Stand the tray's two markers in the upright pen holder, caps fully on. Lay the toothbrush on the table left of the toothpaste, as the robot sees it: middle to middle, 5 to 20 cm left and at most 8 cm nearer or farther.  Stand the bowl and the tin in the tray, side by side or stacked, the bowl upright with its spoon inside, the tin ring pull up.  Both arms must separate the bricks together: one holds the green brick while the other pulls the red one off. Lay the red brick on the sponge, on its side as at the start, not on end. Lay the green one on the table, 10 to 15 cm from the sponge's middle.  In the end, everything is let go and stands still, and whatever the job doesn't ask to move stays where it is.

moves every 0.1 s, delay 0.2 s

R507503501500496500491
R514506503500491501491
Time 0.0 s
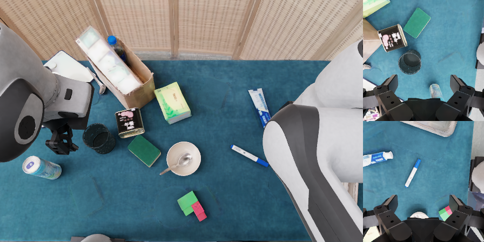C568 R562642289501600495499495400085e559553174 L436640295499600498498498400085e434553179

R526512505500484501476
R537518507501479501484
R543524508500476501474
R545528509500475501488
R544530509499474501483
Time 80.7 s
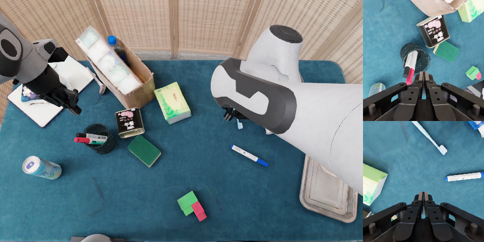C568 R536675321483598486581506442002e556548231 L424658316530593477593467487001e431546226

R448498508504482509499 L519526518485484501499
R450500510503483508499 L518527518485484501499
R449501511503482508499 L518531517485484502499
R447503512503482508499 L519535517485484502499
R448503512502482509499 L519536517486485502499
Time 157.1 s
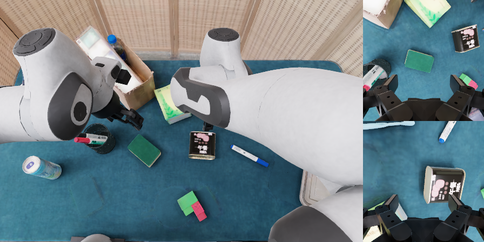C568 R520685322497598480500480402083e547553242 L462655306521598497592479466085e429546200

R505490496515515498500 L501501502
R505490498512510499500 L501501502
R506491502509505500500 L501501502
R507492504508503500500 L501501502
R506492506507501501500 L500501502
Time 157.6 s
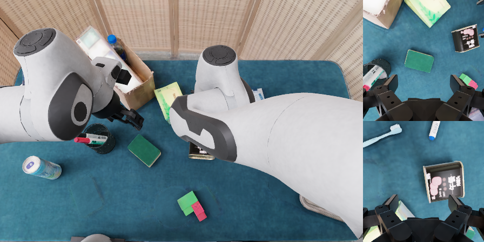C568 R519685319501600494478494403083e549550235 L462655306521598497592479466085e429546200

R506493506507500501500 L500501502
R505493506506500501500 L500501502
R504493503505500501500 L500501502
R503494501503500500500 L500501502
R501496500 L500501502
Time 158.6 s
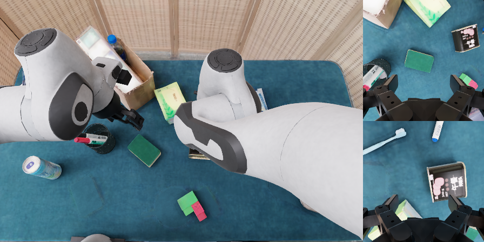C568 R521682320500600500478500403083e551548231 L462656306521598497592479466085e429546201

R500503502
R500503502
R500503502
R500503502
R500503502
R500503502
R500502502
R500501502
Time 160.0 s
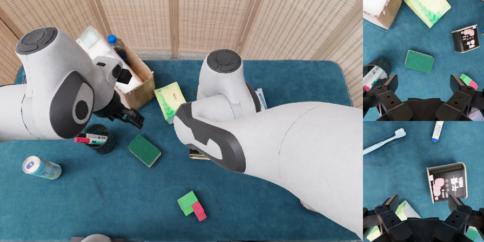C568 R521683320500600500477500403083e551549232 L462656307521598496592479466085e429546201

hold
hold
hold
hold
R505502494498501503467 L505505499500503499478
R509503489496503505467 L511510498500507497478
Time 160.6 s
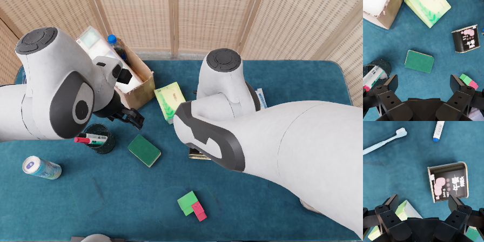C568 R521683320500600500477500403083e551549232 L462656307521598496592479466085e429546202

R517505477492505511460 L521519496500514495460
R523506466488506516460 L530528495500519493460
R528505458486507519460 L537535495499521492460
R530502455486507520460 L539538496499522491460
R526507455488507520475 L539538497499522491464
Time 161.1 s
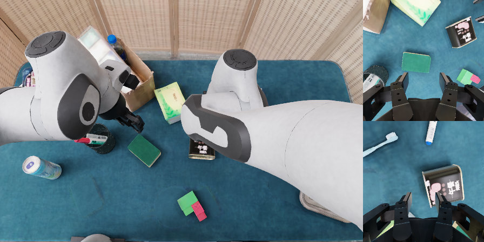C568 R526685317492599492472490405033e552549232 L466659305523597494584477451044e430546205

R520512456489507520491 L538536498500521491477
R510509465493505516500 L529526501500515493487
R505511471495503513500 L529525502500515493500
R501513477496503511500 L532525503500517492500
R498511482497502510499 L536528502500519490500
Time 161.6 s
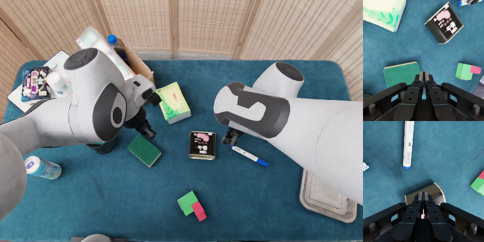C568 R538691305473594479466471411001e556549233 L478672302528595485565470430001e434545217

R497509486497501508499 L538533501500521490499
R496505490498500506499 L537535501500520491499
R494501493499500506499 L534534503500517492499
R493498495500500506499 L531530504500514494499
R493497495500500506499 L524521505501509495499
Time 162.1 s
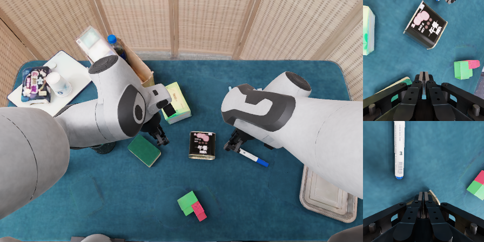C568 R540695301468592476466465413001e556549236 L489681301533591477540464416001e440547228

R493497495500500505499 L520518505501505496499
R495498496500500504499 L518515504501502497499
R497498497 L516514503501501497499
R498498497 L515513502
R499499498 L514512502500500498499
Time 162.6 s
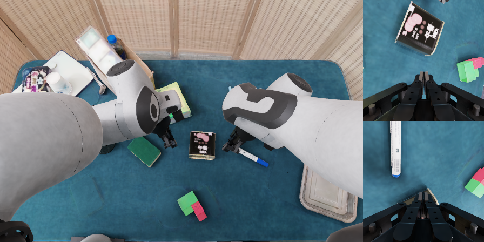C568 R538695300464590476467464413001e556550236 L495689301534590473527463411001e446550238

R499499498 L514512502
R499499498 L513509503500499498499
R499499498 L513510504
L512510504
L511509503
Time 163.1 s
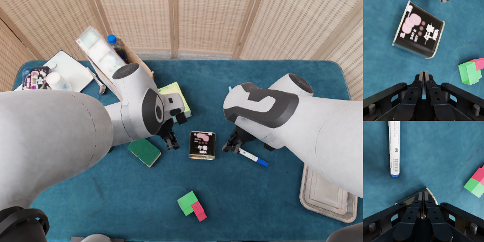C568 R538695299463590476467463413001e556550236 L496692300534590472525462411001e448551240

L510507503
R500498500 L509505503
R500498501 L509504503
R500498501 L509503503
L507503502
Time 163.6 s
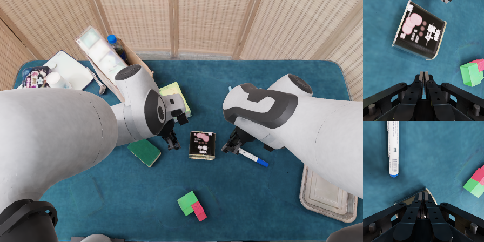C568 R538695299463590476468463413001e556550236 L497694301534590471525462411001e449552242

L505503501
L502502501
hold
hold
hold
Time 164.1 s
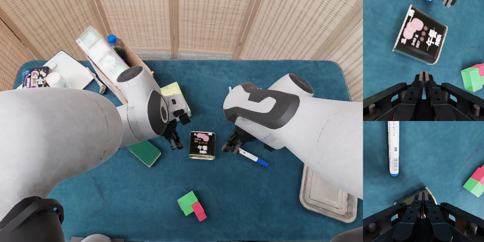C568 R538694299463590476468464413001e556549235 L499695301535589472526462411001e450552242

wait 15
R501508498 L501506498500501500499
R502516497 L501513497
R502525497 L501523497
R502533498 L501532497
R501534500 L502534497
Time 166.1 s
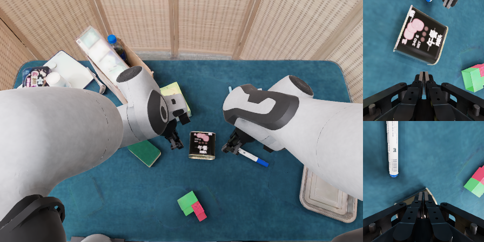C568 R538695299463590477466464413001e556550236 L499695301536589473525462411001e451553243

R500532502 L504532497
R497523504 L508522499
R494514506 L512513501
R492508509 L514506503
R490505510 L515504503
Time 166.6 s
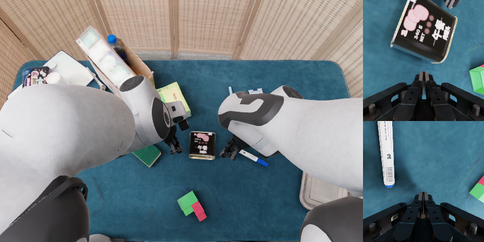C568 R537703296464590476465464414001e553552241 L499704300535589472525462411001e454555248

R489505510 L516503502
R488504509 L517504501
R486504508 L519503500
R485503508 L520503499
R483502508 L521503499
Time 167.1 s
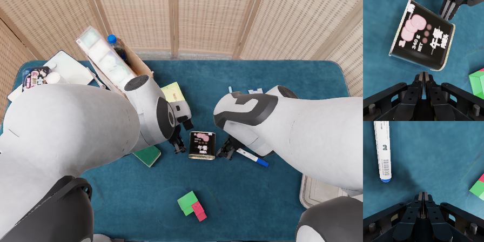C568 R534703297463590477467464413001e553552242 L503703300536589473523463410001e455556248

R480501507 L525502498
R478501507 L527501498
R476500507 L529500497
R475498507 L529498497
R475496507 L529496497
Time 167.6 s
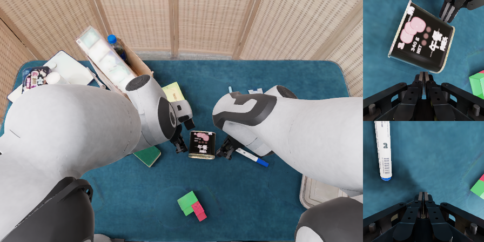C568 R534703297464590477466465413001e553552242 L503703301536589473525463410001e455556248

R475492509 L529492499
R475489510 L529488500
R475484513 L529485502
R475480515499497502499 L528481503
R475477517499497502499 L528480503
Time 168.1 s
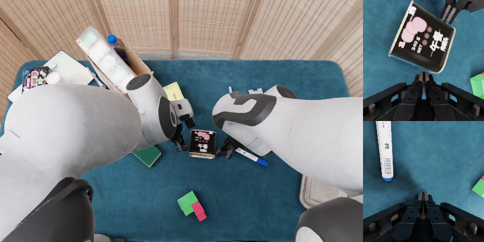C568 R534703298464591478465465413001e553552242 L504702302536590474526464410001e455556248

R474475517499497503499 L527478501497502500499
R474475515499497503499 L526480497497502499499
R474476514499497504499 L526481494496502499499
R474478512498498504499 L525484489495502500499
R474480510498498504499 L525486486495502500499
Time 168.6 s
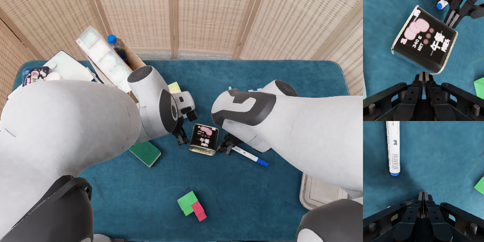C568 R534701301466592479465467413001e553552241 L505699308536591477527467410001e455556248

R475481510498498504499 L525487484495502500499
R475481510499497504499 L524488483495502500499
R475482510499497504499 L524488483495502500499
R475482510499497504499 L524488483495502500499
R475482510499497504499 L524488483495502500499
R475482510499497504499 L524488483495502500499
R476478512499497504499 L523486483495502500499
R477474514499497504499 L522484484495502500499
R478470518499497503499 L522481487495502500499
R479466522499498503499 L521477490495503500499
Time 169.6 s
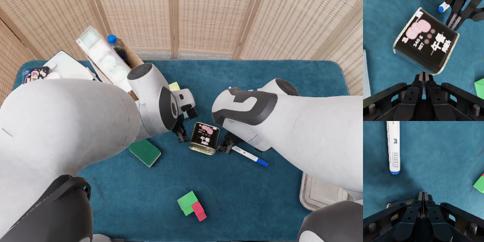C568 R534700301465591478465466413001e553552241 L505698309536591477527467410001e455556248

R479465524499498504499 L522475494495503500499
R479465525499498504499 L522473497495502500499
R479467524499498504499 L524473499495502500499
R478469523498498503499 L524473500495501499499
R478473520498498503499 L525475500495501499499
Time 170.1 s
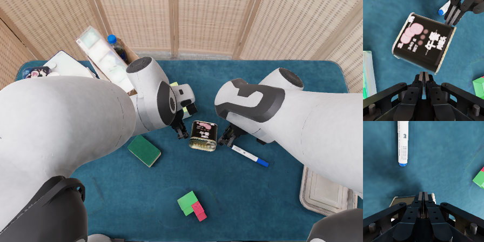C568 R534695306465591479465466413001e554551239 L504695311535591477526466410001e454555247

R478476518497497503499 L525476500496501500499
R477479513497497503499 L525479498496502500499
R478483510497497503499 L526481497496501500499
R478486506497497502499 L526483495496501500499
R477488503496497502499 L526485493497501500499
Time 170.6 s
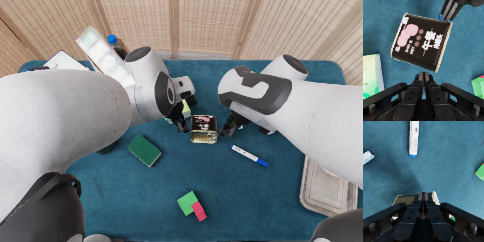C568 R535689313464591481464468412001e555551239 L504691315536590475526465410001e453555247

R477489501496497502499 L525486493497501500499
R477490500496497503499 L525486493497501500499
R477490500496497503499 L525486493497501500499
R477490500496497503499 L525486493497501500499
R476490500496497503499 L525486493497501500499
R476490500496497503499 L525486493497501500499
R476490499495497503499 L526486492496501500499
R476489498493497503499 L527486490494502500499
R476489496491497503499 L528486489492503500499
R477490495489497503499 L529486489490503501499
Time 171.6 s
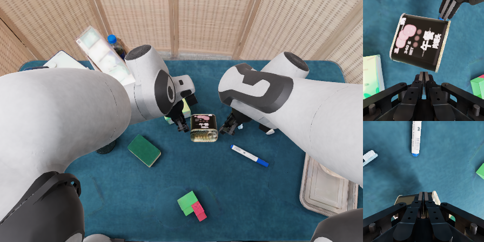C568 R535689314465591480464467413001e555551239 L504690315536590475525464410001e453555248

R478491493486496504499 L530487490488504501499
R479493492484496504499 L531489490486505501499
R480496491482497504499 L532492491484505501499
R480498491481497504499 L532494491483505502499
R481500491481497504499 L533496491483506502499
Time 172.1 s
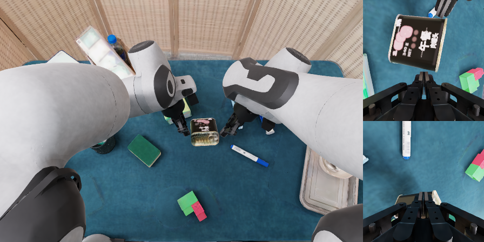C568 R535687310463588471465458416001e555551240 L505688311534586463521455413001e453556249

R481500491480497504499 L533496492483506503499
R481500491480497504499 L533496491483506503499
R481499492480497504499 L533495491483505503499
R481498492480497504499 L533495491482505503499
R481498492480497505499 L533495490482505503499
